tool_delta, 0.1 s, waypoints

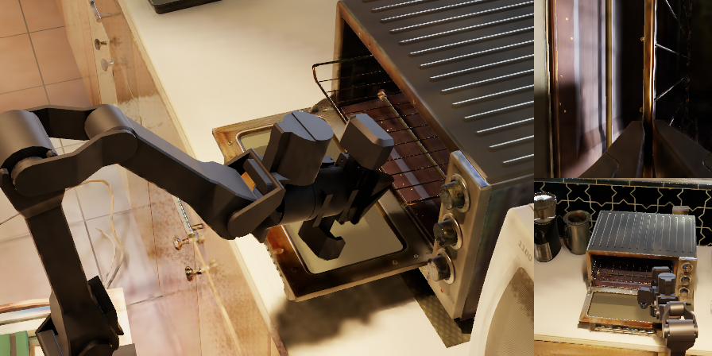R 148 751 833, 77 33 55, 32 -94 12, 2. Camera 902, 0 67 75, 100 0 0

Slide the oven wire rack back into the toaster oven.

R496504514501498500498
